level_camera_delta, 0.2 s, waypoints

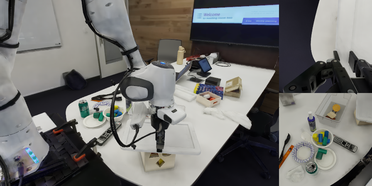R 75 472 457, 1 100 -1, 11 1 99, 23. Camera 635, 0 44 90, 100 1 0

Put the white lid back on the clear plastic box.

R494474503501500501477
